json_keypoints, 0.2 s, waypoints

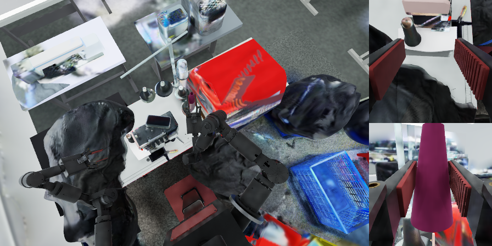R 577 -334 421, 89 -41 19, -42 -91 0, 35. L 555 286 357, 3 -65 -76, -100 -5 0, 56. Camera 231 -78 1467, 21 -13 -97, -51 -86 0
{"right": {"points": [470.2, -284.5, 398.5, 588.6, -309.1, 421.2, 565.5, -359.0, 421.1]}, "left": {"points": [551.4, 363.5, 448.6, 517.0, 283.8, 357.5, 592.6, 287.5, 357.2]}}

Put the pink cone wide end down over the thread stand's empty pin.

{"right": {"points": [470.8, -285.4, 388.5, 587.8, -313.8, 409.7, 567.8, -356.7, 409.9]}, "left": {"points": [551.3, 363.4, 448.5, 516.4, 283.7, 357.4, 593.1, 287.4, 357.2]}}
